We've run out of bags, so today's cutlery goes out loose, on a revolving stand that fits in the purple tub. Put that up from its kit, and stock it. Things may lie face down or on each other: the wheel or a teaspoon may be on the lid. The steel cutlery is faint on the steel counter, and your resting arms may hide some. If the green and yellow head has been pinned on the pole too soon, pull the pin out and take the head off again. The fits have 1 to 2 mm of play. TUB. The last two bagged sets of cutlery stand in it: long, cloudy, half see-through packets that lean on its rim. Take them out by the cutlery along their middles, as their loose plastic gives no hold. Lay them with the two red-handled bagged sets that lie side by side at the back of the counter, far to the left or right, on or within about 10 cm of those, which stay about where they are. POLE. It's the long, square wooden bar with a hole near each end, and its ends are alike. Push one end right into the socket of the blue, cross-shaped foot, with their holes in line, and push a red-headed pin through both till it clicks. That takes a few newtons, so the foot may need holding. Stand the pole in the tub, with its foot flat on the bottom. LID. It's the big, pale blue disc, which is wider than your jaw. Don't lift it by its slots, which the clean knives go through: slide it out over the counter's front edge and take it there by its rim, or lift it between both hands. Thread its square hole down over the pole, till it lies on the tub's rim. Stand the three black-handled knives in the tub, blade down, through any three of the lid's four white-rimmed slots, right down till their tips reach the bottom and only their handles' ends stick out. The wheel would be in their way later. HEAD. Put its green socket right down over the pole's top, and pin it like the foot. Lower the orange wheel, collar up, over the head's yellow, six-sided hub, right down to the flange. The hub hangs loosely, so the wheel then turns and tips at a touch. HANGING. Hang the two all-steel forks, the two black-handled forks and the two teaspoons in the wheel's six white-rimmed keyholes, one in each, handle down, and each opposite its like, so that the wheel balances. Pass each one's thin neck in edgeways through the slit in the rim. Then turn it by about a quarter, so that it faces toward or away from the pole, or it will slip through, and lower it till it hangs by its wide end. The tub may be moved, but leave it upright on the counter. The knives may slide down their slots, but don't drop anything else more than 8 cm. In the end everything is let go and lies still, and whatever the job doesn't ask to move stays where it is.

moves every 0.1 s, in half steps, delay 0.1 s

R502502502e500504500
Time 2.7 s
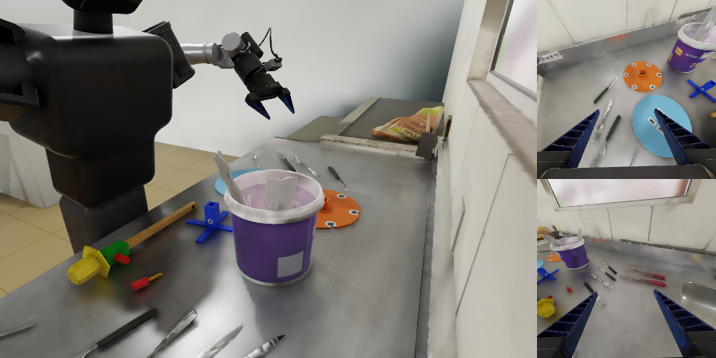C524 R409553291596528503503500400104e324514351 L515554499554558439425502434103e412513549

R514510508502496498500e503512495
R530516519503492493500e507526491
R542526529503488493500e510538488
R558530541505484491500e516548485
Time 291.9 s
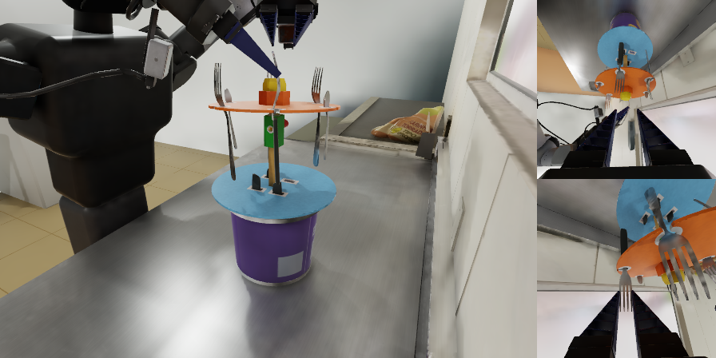C524 R505510362571570506491500600023e387457342 L509502413491571430599500488039e481472516

R471498507502470502490
R471498509502468500490
R471500509502468500490
R471502511502470500490
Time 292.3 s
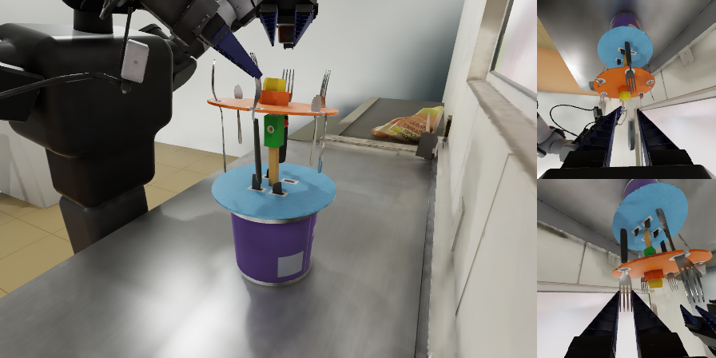C524 R498510364567571524467500594023e383465333 L509502413491571430599500488039e481472516

R473502511502470500490
R474506513502470500490
R476506514502470500490
R474506517500470500490
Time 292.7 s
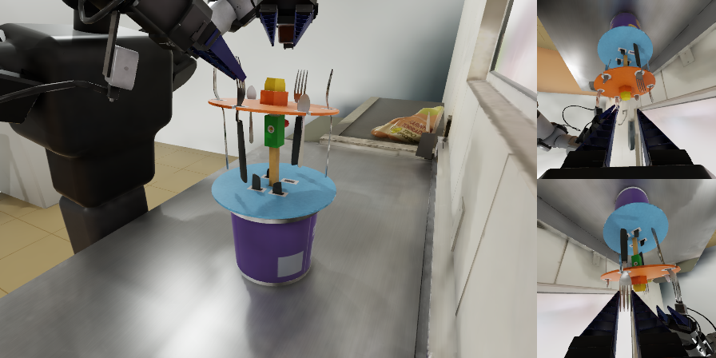C524 R492512367559570539445500584023e383470329 L509502413491571430599500488039e481472516

R476506516500470500490
R487504508502482502518
R498500500502496502518
R500498500500500500514
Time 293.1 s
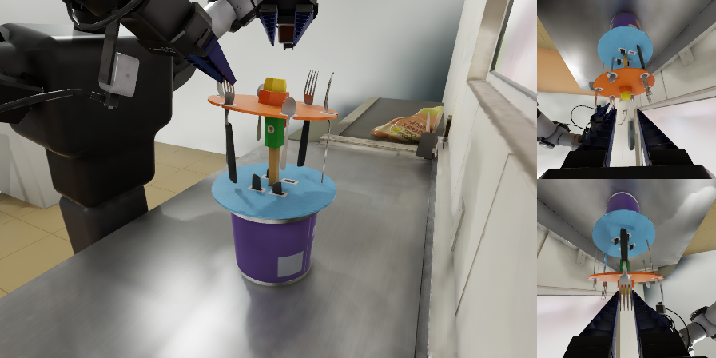C524 R488513370552571549432499573031e384472328 L509502413491571430599500488039e481472516

hold
hold
hold
hold
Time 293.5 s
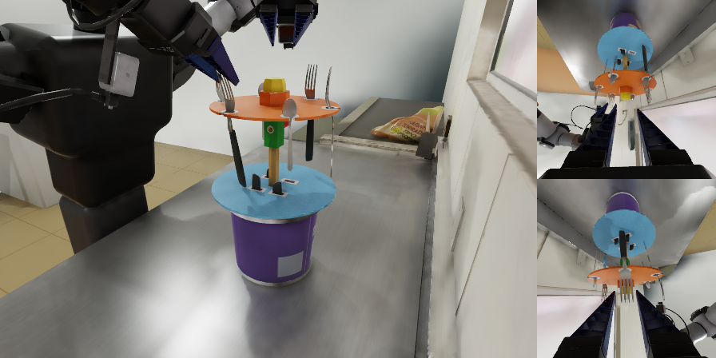C524 R488513369552571549432499574039e384472328 L509502413491571430599500488039e481472516

R488468492
R479436481
R482418475
R480420475
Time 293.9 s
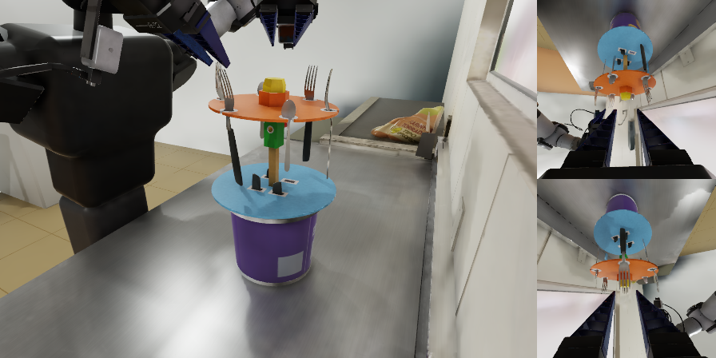C524 R485505367551571549432498573039e383471328 L509502413491571430599500488039e481472516

R489452484
R501484494
hold
hold
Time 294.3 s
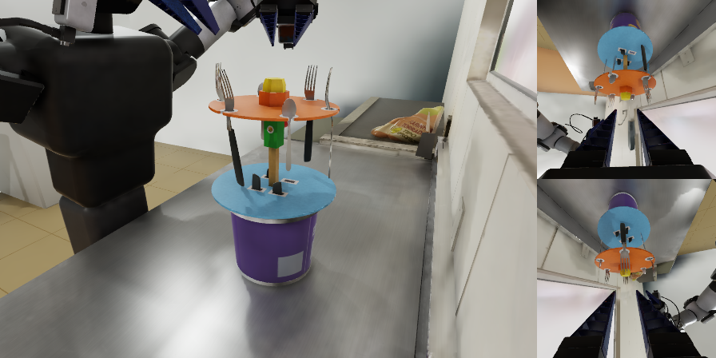C524 R483497365552571549432499573039e383470329 L509502413491571430599500488039e481472516

hold
hold
hold
hold
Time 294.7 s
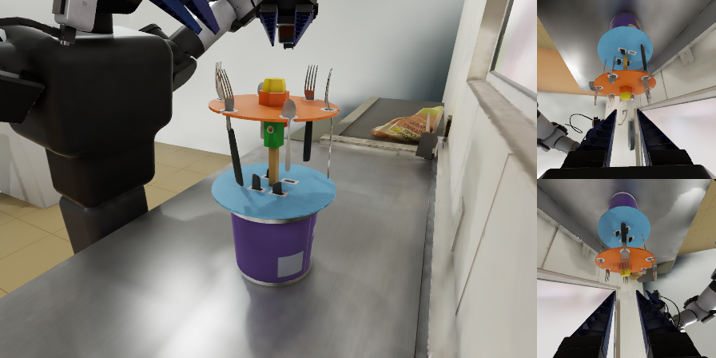C524 R483497365552570549432499573039e383470329 L509502413491571430599500488039e481472516

hold
hold
hold
hold
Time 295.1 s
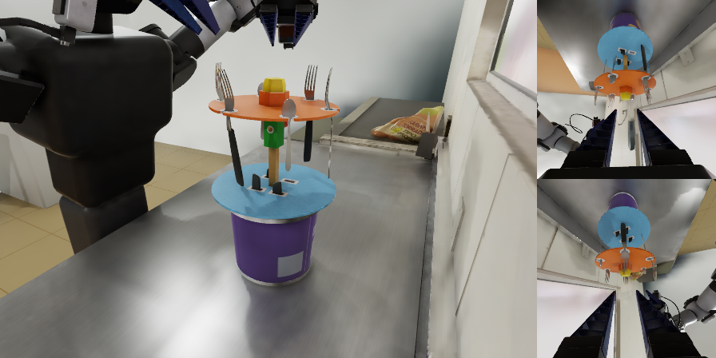C524 R483497365552570549432499573039e383470329 L509502413491571430599500488039e481472516

hold
hold
hold
hold
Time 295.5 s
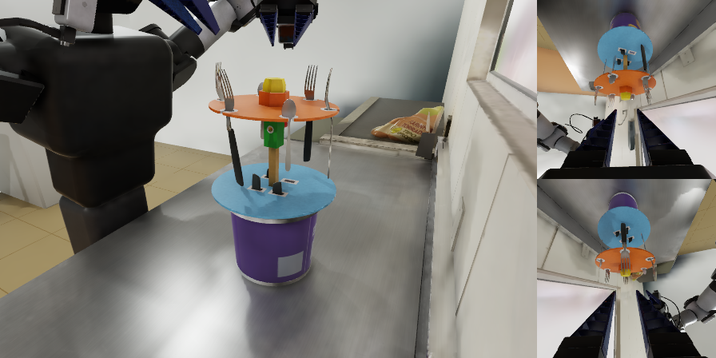C524 R483497365552571549432499573039e383470329 L509502413491571430599500488039e481472516

done
